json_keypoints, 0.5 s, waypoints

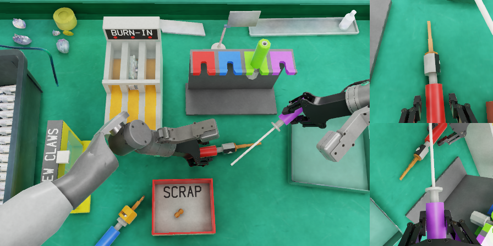R 438 -241 177, 16 57 -81, 48 67 57, 26. L 404 -57 25, 10 -71 -70, -99 -15 1, 42. Camera 155 24 838, 38 -3 -93, -2 -100 2
{"right": {"points": [419.1, -309.1, 274.0, 427.3, -256.0, 164.3, 449.4, -225.4, 190.4]}, "left": {"points": [392.1, 27.4, 109.7, 373.2, -61.7, 25.7, 434.5, -52.7, 25.2]}}

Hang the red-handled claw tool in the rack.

{"right": {"points": [418.9, -309.1, 273.8, 433.5, -247.4, 171.4, 443.1, -234.0, 182.8]}, "left": {"points": [393.8, 18.0, 100.4, 377.6, -70.5, 15.8, 434.4, -62.1, 15.7]}}
